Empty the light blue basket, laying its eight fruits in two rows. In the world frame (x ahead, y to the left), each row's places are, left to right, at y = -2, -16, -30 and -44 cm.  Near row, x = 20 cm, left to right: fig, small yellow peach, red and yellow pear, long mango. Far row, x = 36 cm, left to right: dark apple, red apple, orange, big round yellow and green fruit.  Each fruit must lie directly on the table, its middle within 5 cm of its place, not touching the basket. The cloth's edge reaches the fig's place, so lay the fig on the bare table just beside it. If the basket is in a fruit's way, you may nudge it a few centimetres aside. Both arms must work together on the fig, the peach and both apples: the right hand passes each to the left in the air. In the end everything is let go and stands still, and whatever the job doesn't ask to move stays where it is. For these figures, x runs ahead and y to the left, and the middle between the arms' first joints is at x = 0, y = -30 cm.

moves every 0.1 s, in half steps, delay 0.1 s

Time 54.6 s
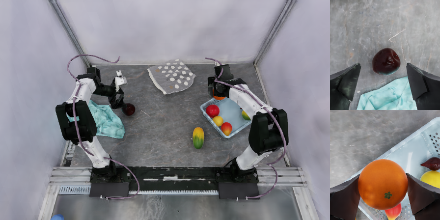C560 R571706393512580559599489494074 L444705394574562527536498407089

R440492466505508497500
R441492468505508497500
R443492469505512497500
R431492471506512499500
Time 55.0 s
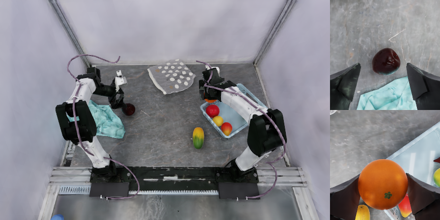C560 R560706390512579560599490495074 L444705394574562527536498407089

R442490476506510499500
R438490481506510499500
R441494484505510497500
R429496481507510497500
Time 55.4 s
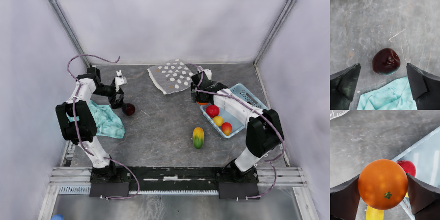C560 R548705386510578562599492494074 L444705394574562527536498407089

R440498480505508496500
R440496480505508497500
R441496484507510497500
R429494481507510497500
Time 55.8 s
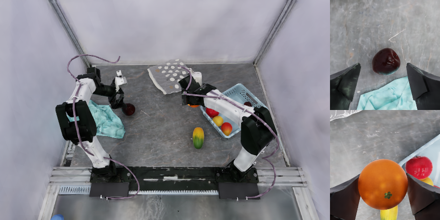C560 R536705383509578562600493494074 L444705394574562527536498407089

R442496481506508495500
R441498479506508495500
R444498480506510495500
R432496479508510494500
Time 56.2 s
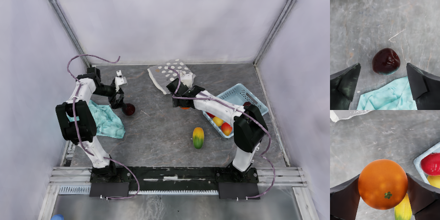C560 R525706381508577563600494494074 L444705394574562527536498407089

R445498482506508495500
R451516486506508495500
R459532493508510494500
R450546497508510494500
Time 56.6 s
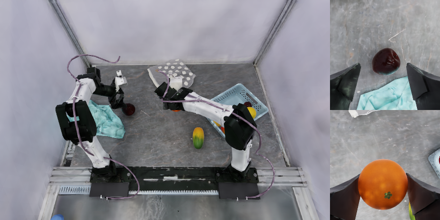C560 R513707378508577564600496493074 L444705394574562527536498407089

R461564507511508495500
R473572513513506498500
R491564524513506500500
R504564527513506500500
